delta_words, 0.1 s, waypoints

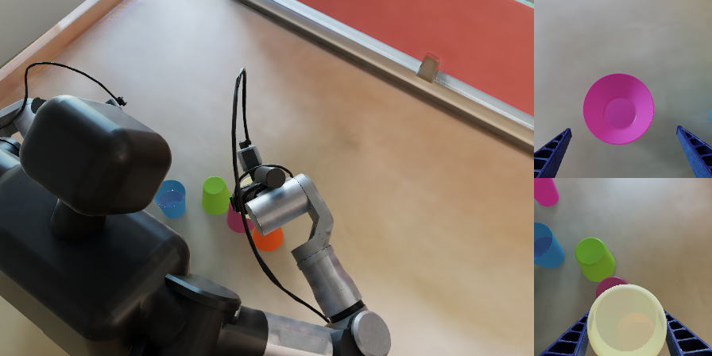R -34 1107 620, -26 77 59, 92 0 40, 62. L -359 1191 796, 49 78 38, 62 -1 -79, 102. Camera 1300, 0 86 51, 100 0 0

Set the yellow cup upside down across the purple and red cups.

R left 1 away 1 tipaway 0 close 6 L down 6 away 2 tipaway 0 open 1
